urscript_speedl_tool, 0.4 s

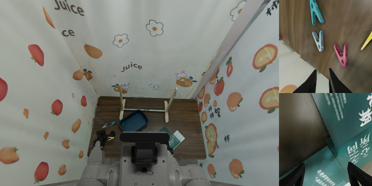R 199 1277 187, 5 91 40, -21 -38 90, 63. L -318 1211 278, -14 82 56, 21 58 -79, 18. Camera 1304, -1 88 47, 100 1 0

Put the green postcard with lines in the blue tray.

speedl(in_tool([-0.003, 0.008, -0.011, -0.02, -0.02, -0.01]), a=5) # right
rq_move(73) # right
speedl(in_tool([0.000, 0.000, 0.000, 0.00, 0.00, 0.00]), a=5) # left
rq_move(201) # left
